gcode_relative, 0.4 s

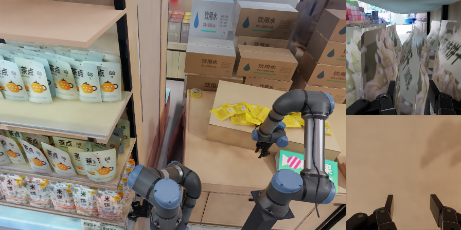R 487 -491 -102, -1 22 -98, 100 5 0, 50. L 270 514 -312, 22 97 -10, 97 -22 -3, 44. Camera -501 368 1165, 76 -14 -64, -14 -99 5

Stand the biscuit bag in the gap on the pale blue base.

T1 G91 G1 X0.0 Y0.0 Z0.0 A0.0 B0.0 C0.0 S50.2
T2 G91 G1 X-2.9 Y-12.5 Z8.2 A0.0 B0.0 C0.0 S43.9
